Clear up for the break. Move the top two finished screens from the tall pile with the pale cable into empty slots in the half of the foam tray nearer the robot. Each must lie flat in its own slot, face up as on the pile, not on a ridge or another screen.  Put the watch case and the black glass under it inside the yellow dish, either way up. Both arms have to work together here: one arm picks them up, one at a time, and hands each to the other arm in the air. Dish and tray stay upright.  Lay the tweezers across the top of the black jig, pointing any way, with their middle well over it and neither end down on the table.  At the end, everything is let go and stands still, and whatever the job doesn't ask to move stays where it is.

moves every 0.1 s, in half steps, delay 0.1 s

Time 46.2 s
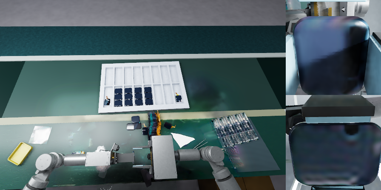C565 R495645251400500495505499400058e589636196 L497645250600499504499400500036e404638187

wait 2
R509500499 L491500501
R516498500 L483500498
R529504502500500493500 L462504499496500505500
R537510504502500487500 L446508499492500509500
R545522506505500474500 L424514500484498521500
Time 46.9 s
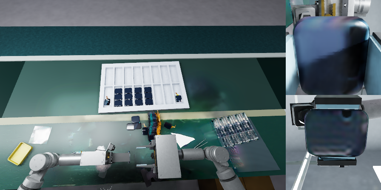C565 R501645252400504496504500400058e594636197 L489646250600503504503400503036e397637187

R551530508506498462500e559492514 L403520501479496528500
R553536508510498450500e561486525 L387524501476494535500
R556544509513496439500 L377526500470492540500
R555544507512494437500 L375528501470490543500
R554544510512496437500 L375528501472488544500e431464508
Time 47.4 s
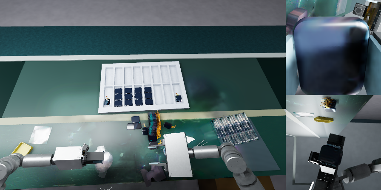C565 R515657253416553495509504401058e605632204 L458652250592538505535412531036e375631186

R554544513512494437500 L374526502474486543500e440464505
R553542511511492436500 L377522504473484541500
R553540511509492437500 L375524503476482542500
R554540513508492438500 L374524502477480544500
R548542511507492440500 L375524501479476543500
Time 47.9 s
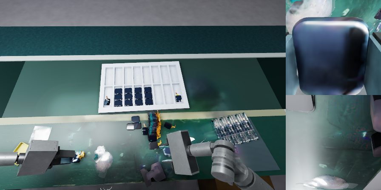C565 R532670256464593497519504402058e602624217 L424660250568573503558444559036e359620188

R543542510507492445500e442480524 L375524503480474542500e470470504
R532538507504494459500e450488510 L374524502483474542500e477474504
R519534501502494471500 L376522502485474541500
R513528502502496483500 L375524501486472543500
R503522501500500493500 L375524501488470544500
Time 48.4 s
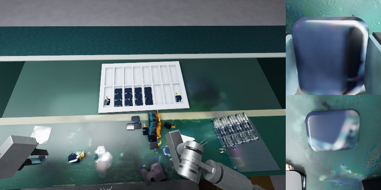C565 R541681257499600499525499403058e592620222 L389667250532595502556480581036e351612189

R502512499 L386520499492474537500
L394518501495476535500
L421516500496480528500e503504501
L444510500497486518500e508508502
L475504501500492507500
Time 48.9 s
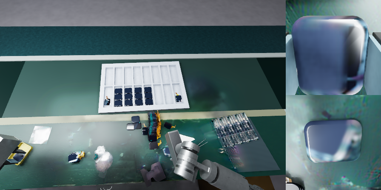C565 R541682258501600499525499403058e591620222 L363672250502600500540499591036e348609189

L496502500
hold
hold
L493506504
L487514510
L481524516498498501500
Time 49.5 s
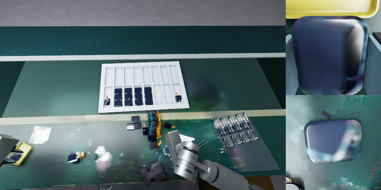C565 R541682258501600499525499403058e591620222 L361673251501600500539499592036e349610190

L474532520498496501500
L472534523500494500500
L472536523
L478534518500496500500
L483530515
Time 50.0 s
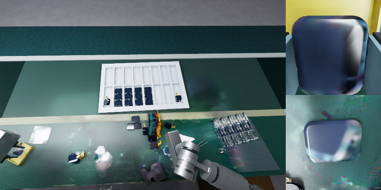C565 R541682258501600499525499403058e591620222 L354683256501600500535500594036e351610193

L491524508
L498516504
L498512501
L500508500
L500504500500500500514
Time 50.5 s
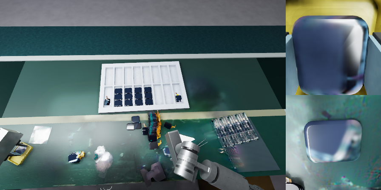C565 R541682258501600499525499403058e591620222 L352687258501600500535500594036e353610195

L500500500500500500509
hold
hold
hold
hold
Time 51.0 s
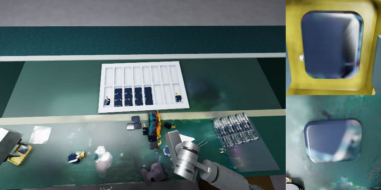C565 R541682258501600499525499403058e591620222 L352687258501600500534500594045e353611195

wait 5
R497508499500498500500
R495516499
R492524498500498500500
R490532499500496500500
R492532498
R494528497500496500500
